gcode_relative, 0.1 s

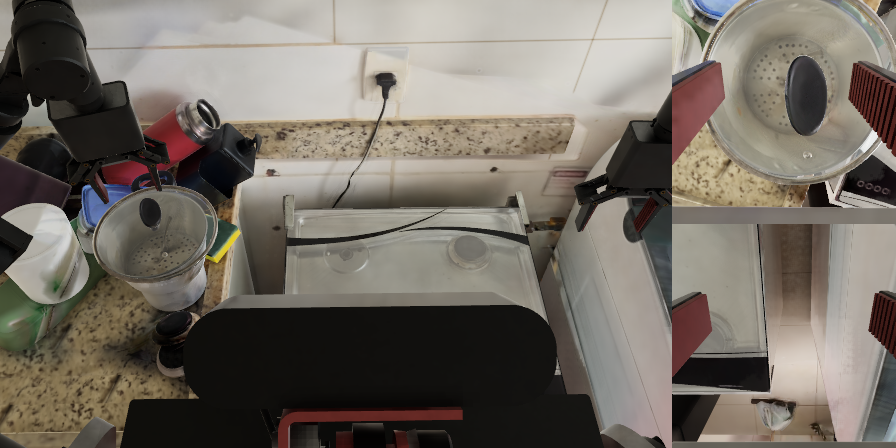R 456 -427 161, 3 3 -100, -2 -100 -3, 86. L 475 332 253, 20 7 -98, 30 -95 0, 72. Camera -152 12 941, 63 1 -78, -1 -100 -2

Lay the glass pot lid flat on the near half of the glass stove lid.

T2 G91 G1 X0.7 Y-3.5 Z-1.0 A-0.2 B-0.1 C0.1 S74.4
